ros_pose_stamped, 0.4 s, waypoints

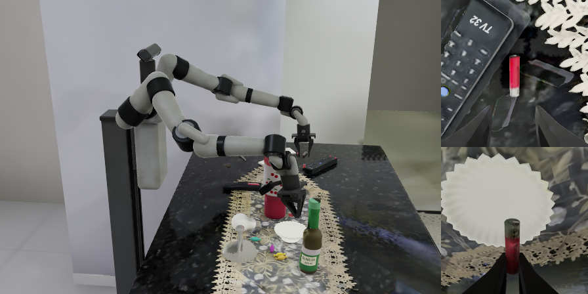R 546 -399 87, 24 -11 -97, 40 92 0, 9. L 609 218 55, 7 -17 -98, -99 8 -9, 36. Camera 438 -1755 800, -9 93 -34, 100 10 0
right_pose: {position: {x: 0.5457, y: -0.3988, z: 0.0872}, orientation: {x: 0.203, y: 0.970, z: -0.029, w: 0.128}}
right_gripper: {position: 0.0093}
left_pose: {position: {x: 0.6092, y: 0.2185, z: 0.0546}, orientation: {x: 0.672, y: -0.735, z: 0.089, w: 0.033}}
left_gripper: {position: 0.0356}

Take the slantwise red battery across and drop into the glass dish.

right_pose: {position: {x: 0.5448, y: -0.3975, z: 0.0869}, orientation: {x: 0.199, y: 0.971, z: -0.024, w: 0.128}}
right_gripper: {position: 0.0051}
left_pose: {position: {x: 0.6101, y: 0.2163, z: 0.0520}, orientation: {x: 0.671, y: -0.735, z: 0.092, w: 0.033}}
left_gripper: {position: 0.0362}
